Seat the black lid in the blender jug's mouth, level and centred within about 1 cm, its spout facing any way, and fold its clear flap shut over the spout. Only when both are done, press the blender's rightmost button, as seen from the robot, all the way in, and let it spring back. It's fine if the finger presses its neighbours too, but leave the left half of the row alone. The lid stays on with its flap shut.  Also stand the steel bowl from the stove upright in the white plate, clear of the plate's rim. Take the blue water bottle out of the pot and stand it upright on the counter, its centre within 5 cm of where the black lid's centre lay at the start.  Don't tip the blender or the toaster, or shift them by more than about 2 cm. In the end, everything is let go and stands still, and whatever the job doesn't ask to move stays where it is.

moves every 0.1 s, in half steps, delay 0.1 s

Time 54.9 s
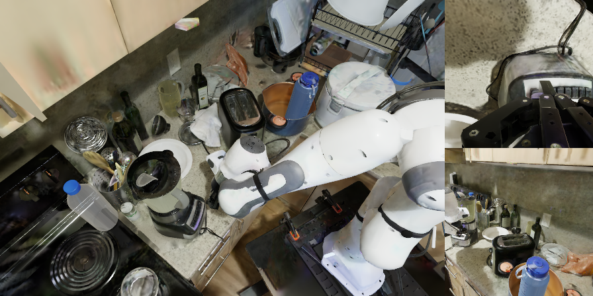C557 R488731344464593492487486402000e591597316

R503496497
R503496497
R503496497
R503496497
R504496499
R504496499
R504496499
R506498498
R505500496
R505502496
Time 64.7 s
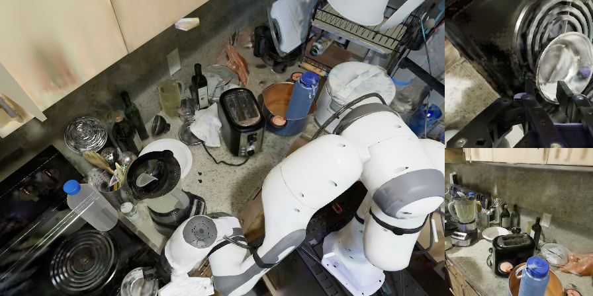C557 R455724283461591488413459472031e573604314

R504502501
R504502501
R498518499
R491534498
R484548496
R479556491
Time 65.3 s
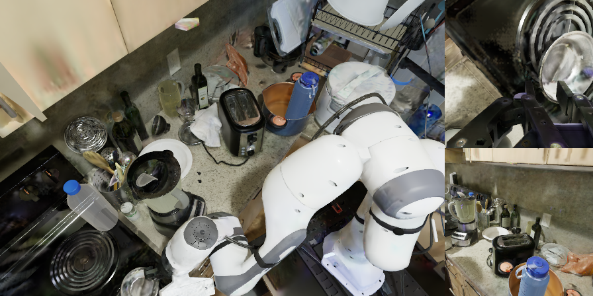C557 R456726284462592490413460472031e572604314

R472558487
R469544486494498502500
R465538485494498502500
R463532485495498504500
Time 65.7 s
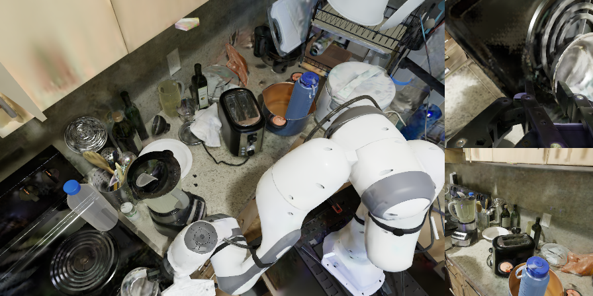C557 R456732284463592490412461472031e568606315

R463530485495500504500
R465528487495500504500
R465528487
R465528487
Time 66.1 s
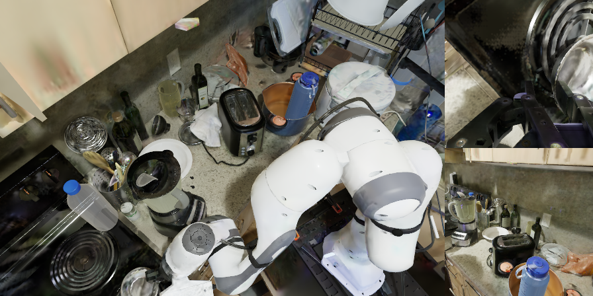C557 R455734283463592489412461472031e566607315

R465530487
R467526486
R470522488
R472518489497498503469
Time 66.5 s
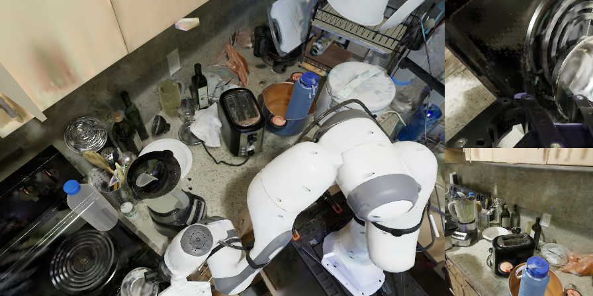C557 R454736283463592489412461472031e564609315

R473516491497498503469
R475514491497498503472
R479516493497498503482
R488516495498498501492
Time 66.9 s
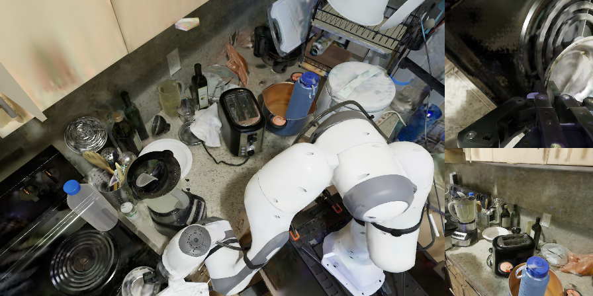C557 R451736282461591488413459472006e563609315

R495516497500500500494
R502516499499500498494
R506516498499500498494
R508516500
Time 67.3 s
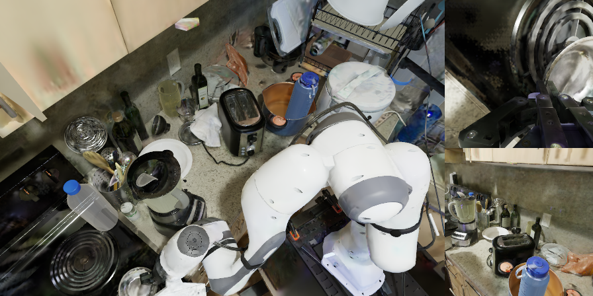C557 R449736282460591488414458472006e562610315

R508516500
R508516500
R508516500
R508516500
R508516500
R508516500
R508516500
R508516500
R508516500
R508516500
R508516500
R511492503
R514468506
R550446523
R586426540
R634424562
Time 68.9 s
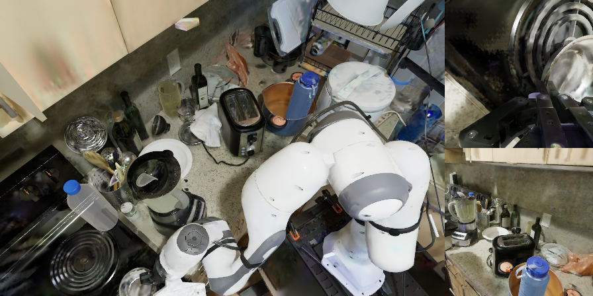C557 R450734282460591485413458475005e565608316

R662432573508498498495
R650454568512496499496
R644468568515496500496
R623478561515496502496
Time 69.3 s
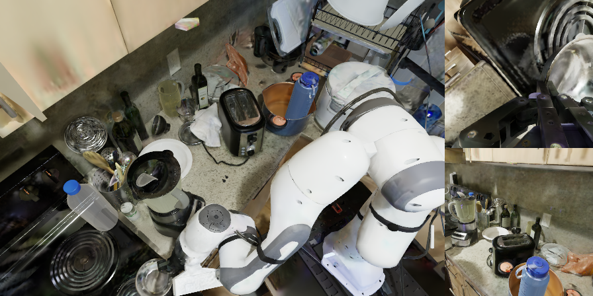C557 R467727288462591482412458476005e580601314

R640476569515496502496
R657474585515496502496
R672468597515496502496
R669460615514496504496
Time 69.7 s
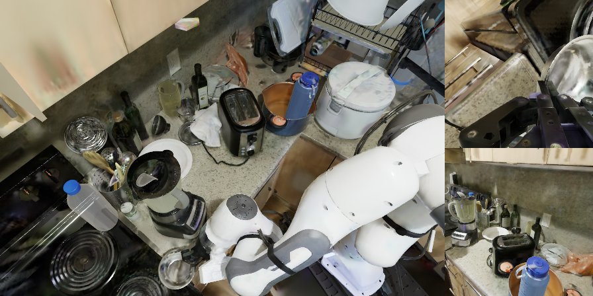C557 R484727297463591484412460475005e595597304

R662456627510494506496
R641460641507488509496
R625466650503482512496
R598472657501478512496
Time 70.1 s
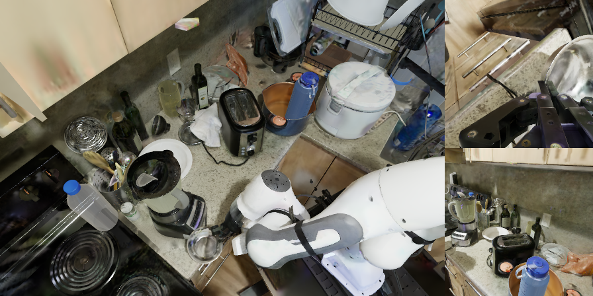C557 R503724317463592486413460471005e613596298

R578480659499478513496
R553484662497476513496
R538488666499474511496
R509490668499474511496
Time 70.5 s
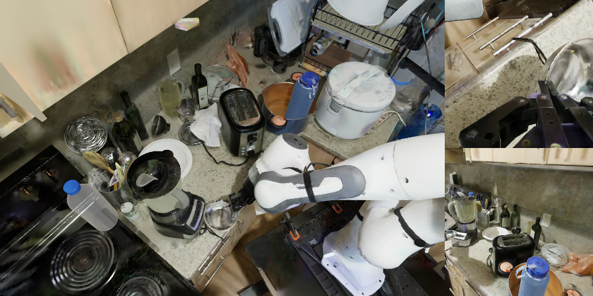C557 R513723342460590482418456464005e616596302

R483492671496474509496
R449498668498480507496
R425502664497484505496
R397506651499488502496
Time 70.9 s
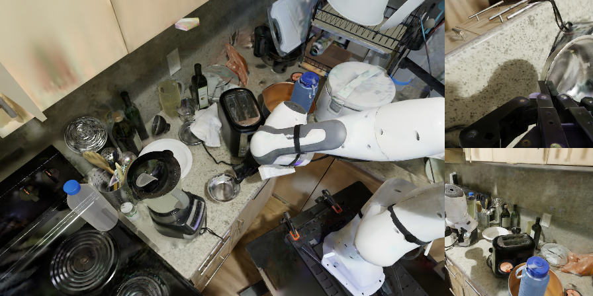C557 R511721366458588479422453459005e606596313

R377508640498490501496
R359510627499490502496
R350510619497492503496
R343514608497494503496
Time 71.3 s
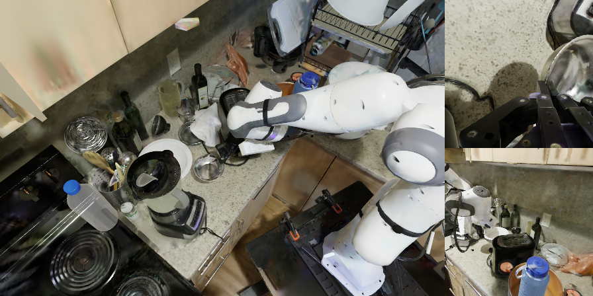C557 R494723385459589478423454456005e589600328

R337518600494496502496
R329528581
R322536562495498504496
R329542543495498504496
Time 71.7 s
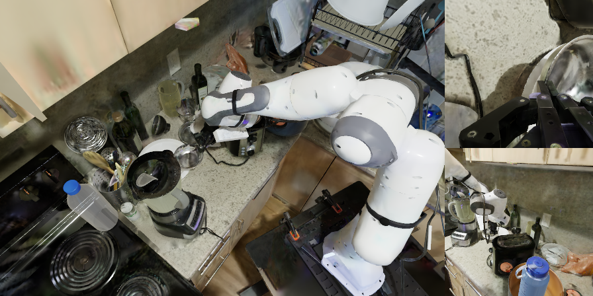C557 R473729399460589478423454455005e573610341

R340544528
R372544519
R400542513
R434542510
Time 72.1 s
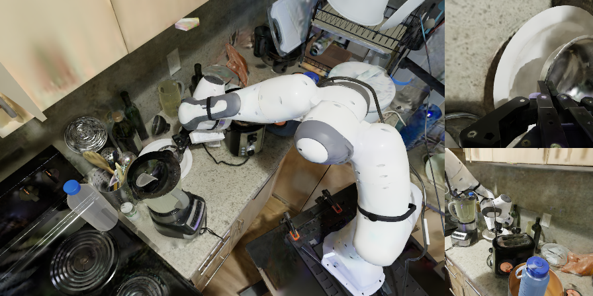C557 R455740402461589477423454455005e561623349

R458542507
R472530506
R478516504500500506496
R480504503500500508496
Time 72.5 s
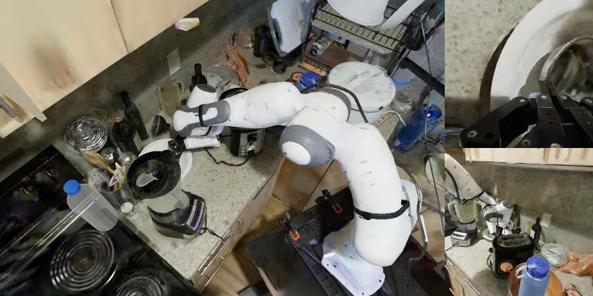C557 R453750402462589476422455456005e556630352

R482498503500498508496
R485498500500498508496
R487498499500498506496
R489496499500498506517
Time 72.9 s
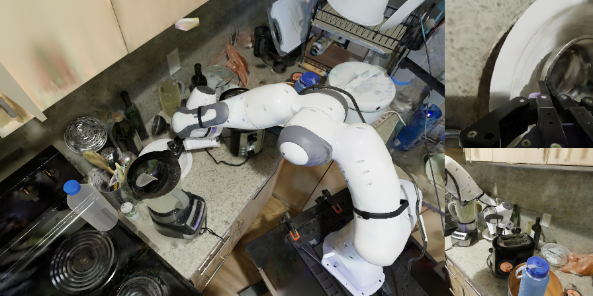C557 R451750403461589477423454456005e555632353

R491496498500498506517
R491496498500498506516
R489490499500498506506
R489480499500498506500
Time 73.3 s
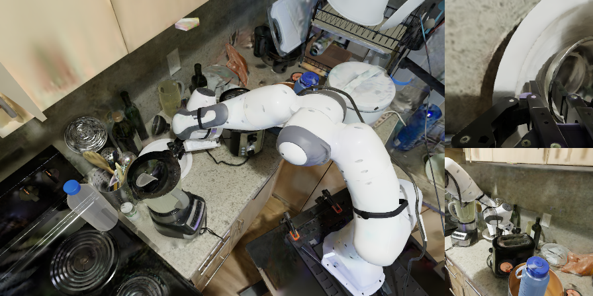C557 R451752403461589477423454456022e555632354

R492478500500498506500
R496482501
R501488498
R503492497
